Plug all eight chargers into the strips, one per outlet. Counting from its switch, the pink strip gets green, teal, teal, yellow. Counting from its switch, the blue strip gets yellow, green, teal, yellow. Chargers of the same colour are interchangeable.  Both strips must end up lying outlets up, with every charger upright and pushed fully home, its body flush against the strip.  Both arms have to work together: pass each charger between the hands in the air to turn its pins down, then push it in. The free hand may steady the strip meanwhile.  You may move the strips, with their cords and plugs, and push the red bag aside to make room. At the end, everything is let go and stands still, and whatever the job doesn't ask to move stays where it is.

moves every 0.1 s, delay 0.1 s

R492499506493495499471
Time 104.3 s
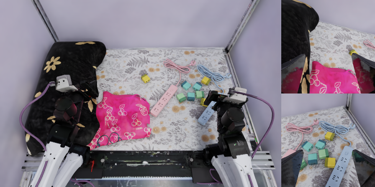C559 R592677355524505597597505476087 L442667366503504600594466499087

R483498511486491497471
R468486529479485495479
R456471543477481495500
R447470555477479495500
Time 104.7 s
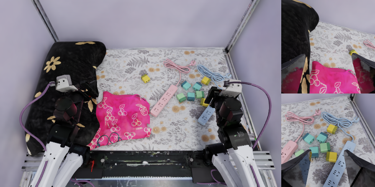C559 R585676363515525596599499485059 L442667366503504600594466499087

R444478559477479495500
R443494556478479495500
R442503553479480495500
R442511549480481496500
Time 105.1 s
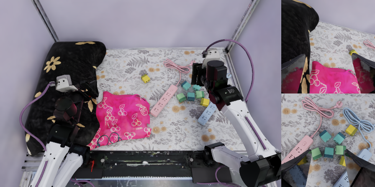C559 R568675385499550586600493506059 L442667366503504600594466499087

R441518547481482496500
R441528542481483496500
R442533538482483496500
R443540533483484497500
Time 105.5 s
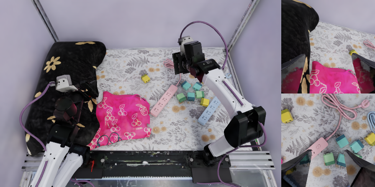C559 R552684399489567574597492521059 L442667366503504600594466499087

R445544529484484497500
R447549522484485497500
R448553518484485497500
R449553514486486498500
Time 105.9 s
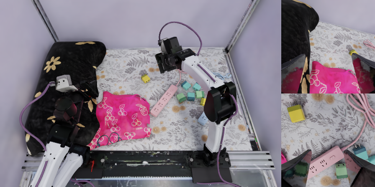C559 R535703410483580557593494535059 L442667366503504600594466499087

R451553512489486499500
R457543507493486500500
R462533505496486501500
R472515502499489502500
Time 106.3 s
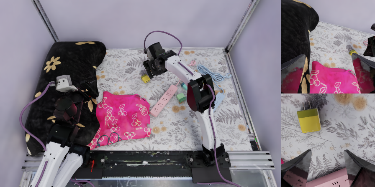C559 R521726414479589541588498548059 L442667366503504600594466499087

R479502503501492502500
R486494503502494502500
R489490504503495502500
R491491503503496502500
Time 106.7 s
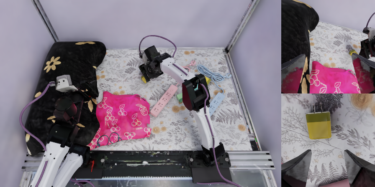C559 R518730414477589539586499552059 L442667366503504600594466499087

R492492502503497502500
R492492503503497502500
R492492502502497502500
R492492502502497502500
R492492503502497502500
R493492503503497502500
R494492503503498501500
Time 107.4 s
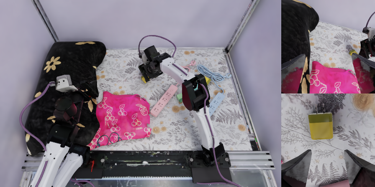C559 R517729413476589539585500553059 L442667366503504600594466499087

R496494503
R498494503
R500495503
R501497502
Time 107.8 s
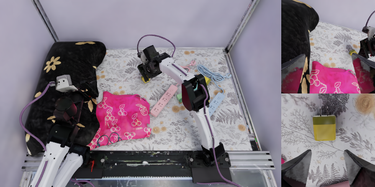C559 R515728414474588540584500555059 L442667366503504600594466499087

R501498501
R501498501
R502499501
R502498501
R502498501
R501499501
R501499500
R501499500
hold
R499500501499499500500
R497502501
R492504506499497501500
R489512508498497500500
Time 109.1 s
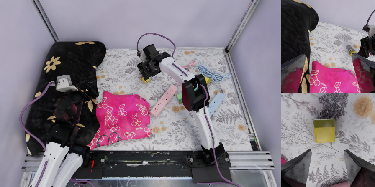C559 R514726415473587542584499555059 L442667366503504600594466499087

R488528509497497499500
R489542506495497498500
R493545499493497497500
R494538497494498498500
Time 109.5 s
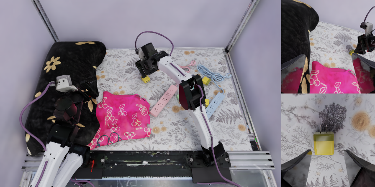C559 R511731421473586543583499556059 L442667366503504600594466499087

R494525496496498499500
R494515497497498500500
R494511497
R494512497
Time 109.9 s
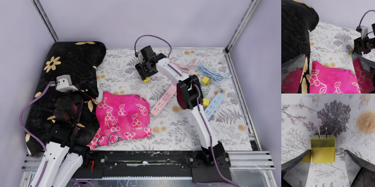C559 R511734421473587542583499556059 L442667366503504600594466499087

R495513495497498500500
R495514495497498499500
R496514495497498499500
R496513495497498499500
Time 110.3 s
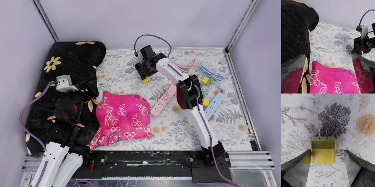C559 R510735421473587541583499556059 L442667366503504600594466499087

R498509495
R500503497
R501499498
R502497499
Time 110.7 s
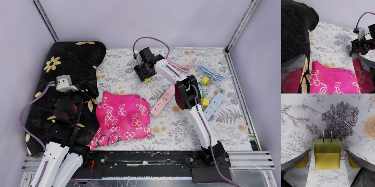C559 R509738420472588539582500557059 L442667366503504600594466499087

R502498499
R502498499
R502498499
R501498500
R501498500
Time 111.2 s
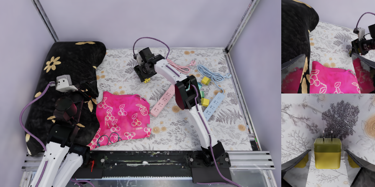C559 R509738420473588539582500558059 L442667366503504600594466499087

R501497500
R501497501
R500497501
R500497501
R500498501
R500497501
R500497501
R500497501
R500497501
R500497501
R500498501501500501468 L518497505498509495483
R500498501501500501468 L536494511497518490483
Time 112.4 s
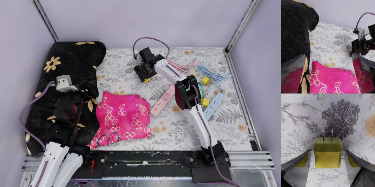C559 R510738420473588538582500558049 L443667366503504600594466498083

R500498501501500500477 L558495523491528484487
R499498500501500500486 L572493533487533479500
R499497500501500500486 L580494538483536475500
R500497501501500500486 L582495538481538472500
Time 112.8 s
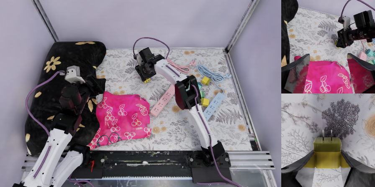C559 R510738420473588538582500558041 L457671374526517595588455484071

R502497497499500499490 L581499534478538470500
R504496494497500498490 L578502530475538468500
R503484492497498499490 L571507526472538467500
R501471491496496500490 L566513523468538466500
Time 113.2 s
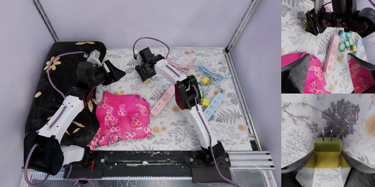C559 R510738419473589538582500558041 L480680387561534572566429477071

R498455489498485505490 L556526522465535467500
R494443489501475511490 L547535521462533468500
R504446475500467515490 L541539520469525475500
R516448466499463517490 L537538522475518481500
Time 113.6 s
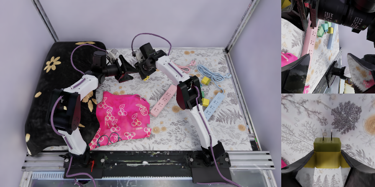C559 R508727417464587533573504568041 L497696397587535536538408496071

R525455458499465517490 L530519511487512487500
R525458458501467518490 L526500504496509491500
R517474463500476514490 L520486496501507493500
R509484471500483511490 L515481496504506495500
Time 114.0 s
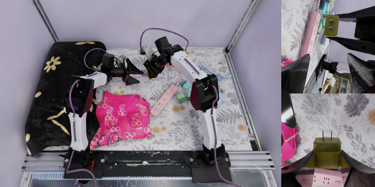C559 R518712407445581521550512585041 L504709402592531522529405513071

R502495481499489508490 L508485498503504496500
R500501487498493505490 L504489499502503497500
R497502493498495504490 L504490499502503497500
R497501497499497504490 L504491499502503498500
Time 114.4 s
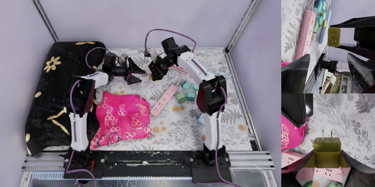C559 R521709401439578515541515590041 L506707402594529520527404511071

R497500497499497504490 L504492499502503498500
R497500497498498503490 L503495499
R497499498498498503490 L502498498
R498499498498498503490 L501501498
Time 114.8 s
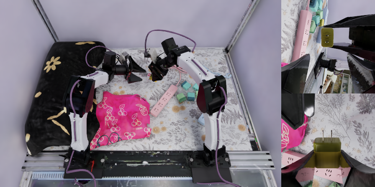C559 R520709401438577515540515591041 L507704402595527519526404508071

R498499499499499503490
hold
hold
hold
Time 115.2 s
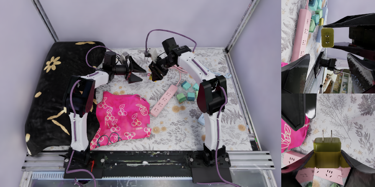C559 R520709400436576513538516591041 L507704401595526518525404508071

hold
hold
hold
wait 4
R500502499
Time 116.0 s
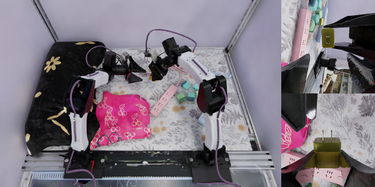C559 R520708401435575513538517591041 L507704401595526518525404508071

R500502499
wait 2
L506501503500499499500
L513502506500499498500
L524506507
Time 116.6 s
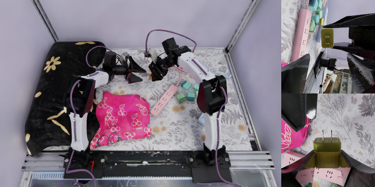C559 R520709400435575513538517591041 L508705401595526518525404509071

L532508509501500498500
L529504508
L522499507503500499500
L512495507503499499484
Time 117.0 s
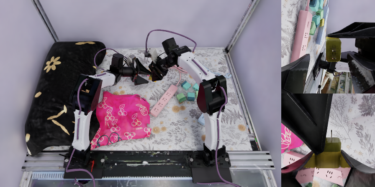C559 R520709400435575513538517591041 L517710401595526515525404511071

L506492509504498499484
L502493508503498499489
L501495506503498499500
L501496505503499500500
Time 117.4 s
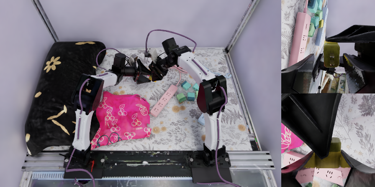C559 R520709400435575513538517591041 L519709402595526515524404510055

L501496505503499500500
L501496505503499500500
L501496504
L501498503
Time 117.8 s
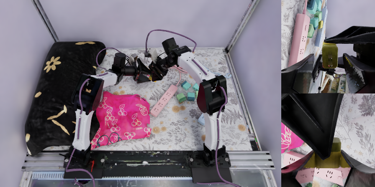C559 R520709400435575513538517591041 L519708403595525516524403510055

hold
hold
hold
hold
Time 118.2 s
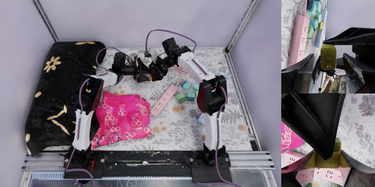C559 R520709400435575513538517591041 L519708403595525517524403509055

hold
L500500499501500500460
L500500500501500500460
L500500500501500500469
L500500500500500500486
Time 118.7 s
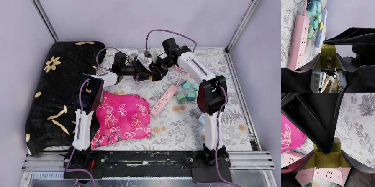C559 R520709400436575513538517591041 L519708403595525517524403509027

R500500500500500500518 L500500500500500500486
R500500500499500500518 L500500500500500500486
R501499499499499500516
hold
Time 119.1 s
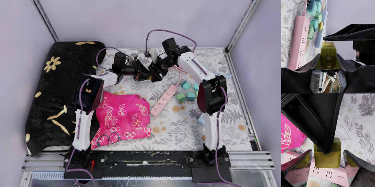C559 R520709400436575513538517591057 L519708403595525517524403509027

R505495492496499500500 L498496502501499499490
R509491486493499500500 L497493505502497498490
R519469482487506505520 L499472510506487491490
R528446480483513511520 L501451514508478485490
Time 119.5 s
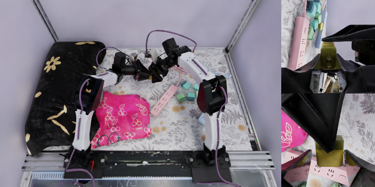C559 R521709399437576511539519590060 L519708404595524518523403507027

R533420481480522520514 L504427495507473475490
R534404480478527525500 L509397477509473466490
R527403478474530531500 L505383460510478461490
R519410476470530536500 L498382453510482459490
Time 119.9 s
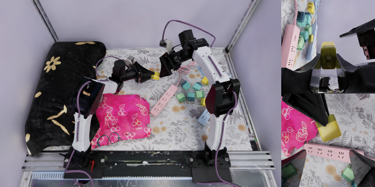C559 R533690397429568517554537575077 L522700400591511539508401509027

R514427474464529540500 L490410462506488467490
R512440476461528542500 L486440472502491476490
R502458482461524542500 L487462487500494484490
R493469488463521541500 L489476494499496490490
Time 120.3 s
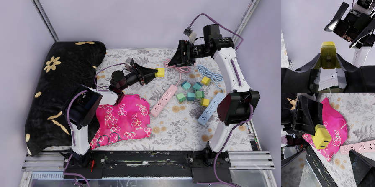C559 R541669391417548528556573540077 L523680388587486547482402503027

R484488485468513533500 L491479498500497493490
R482500481472507527500 L492481498501498494490
R482500492483504518500 L493482497501498495490
R481498502492503512500 L493482497501498495490
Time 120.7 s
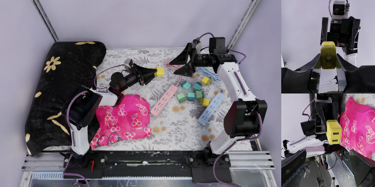C559 R539669385411533531535594501077 L522678388585483549479402504027

R471496510499500507500 L494484497501498496490
R463501510501498505500 L495487498501499497490
R467506508500498502500 L497494499
R475511507499498501500
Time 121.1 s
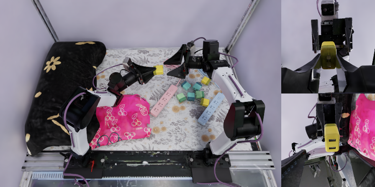C559 R531668385408527530528596498077 L521673387584479550474403502027

R487514509498500500479 L500505501
R492516510497500499479 L500505502
R495517509497500499485 L500504502
R495516508497500499500 L500504501
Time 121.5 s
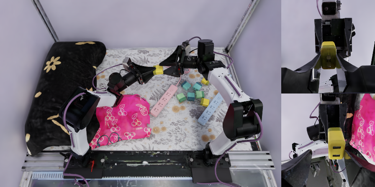C559 R527668385408526529527596499057 L520673387584478550474404502027

R496514507 L501504501
R496514507 L501504501
R496514507 L501504501
R497513506 L501504501
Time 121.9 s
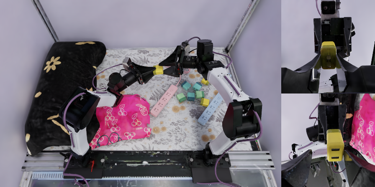C559 R526668385408526529527596498057 L520673387584478550474404502027

R498510504 L501504500
R500504501 L501504500
L501504501
L501504501
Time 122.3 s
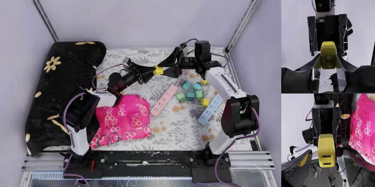C559 R525672387408528528528596496057 L520673387584478550474404502027

L501503501
R500498499 L501503500
L501503500
L501502500
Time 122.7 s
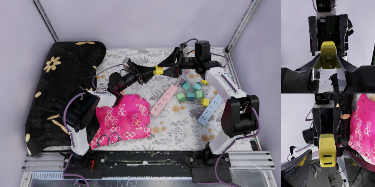C559 R525672387408528529528596496057 L520673387584479550474403503027

hold
hold
hold
hold
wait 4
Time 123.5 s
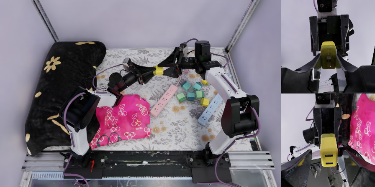C559 R525672387408528529528596496057 L520674387584479550475403503027

hold
R500499500500500500460
R500499500500500500460
R500499500500500500467
R499498499500499501486
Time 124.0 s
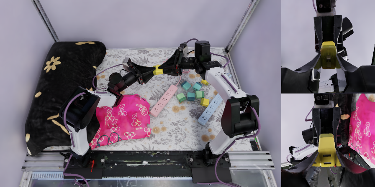C559 R525672387408528529528596496027 L520673387584479550474403502027

R499498499500499501486 L500501500500500500518
R499498499500499501486 L500501500500500500518
R499498499 L500500500500500500516
R500498499
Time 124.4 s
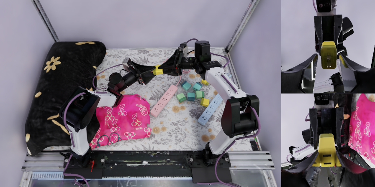C559 R525672387408528529528596496027 L520674387584479550474403502043

R503501499498501499490 L495499494502501499500
R505504498496502498490 L490497489503502499500
R507520501484511490490 L473515488502496508500
R508536505474520482490 L458529490501490518500
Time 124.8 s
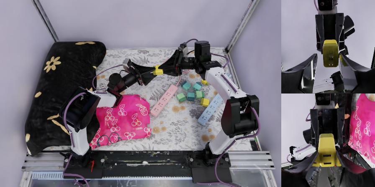C559 R525673387409529529529596494027 L520676386585480549476403504043

R502554499466527469490 L443515493509480531500
R496564491462530460490 L439495496517475541500
R501568478463529450490 L441462487526476540500
R513574468465529443490 L441449478529477537500
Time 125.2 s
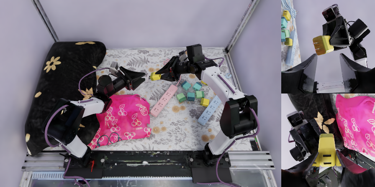C559 R522684384425557532546581463027 L505677382579496561501400493043

R535570462471528435490 L454467481520482527500
R551563456478526430490 L468483489511487518500
R548543461488518437490 L484501501503492511500
R540527468496511446490 L491508506499494507500
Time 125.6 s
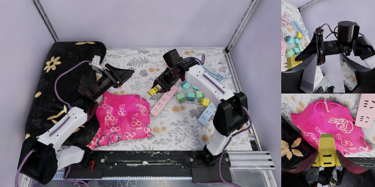C559 R522701371477595522570532436027 L492662375570496571526409469043

R525523481499505462490 L493503506499495503500
R513524491500501474490 L494497505501496501500
R511524496499501482490 L495494504501497500500
R511521498499501486490 L495493503502497500500
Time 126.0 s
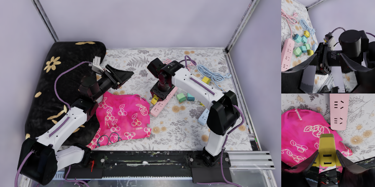C559 R523707365500598522576514437027 L492664375569500573530409471043

R513515499499501488490 L495493503502497499500
R513512499499501490490 L496492502
R514512500499501490490 L498493501
R514512500499501490490 L499493499
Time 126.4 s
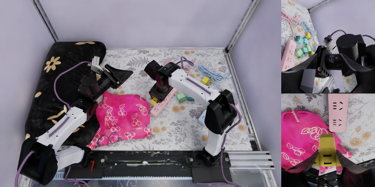C559 R522708365502597522577513437027 L491664376567500574531409472043

R514512500499501490490 L500494499
R514512500498501490490 L500495498
R513510499498501492490 L500496499
R511506498498501494490 L501498499
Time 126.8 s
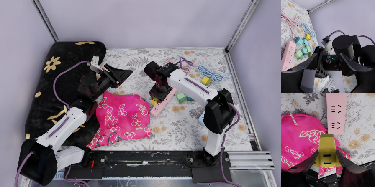C559 R523710365506597522577510437027 L490663376567499575531409471043

R508501498499501496490 L501498500
R506500498
R503499498
hold
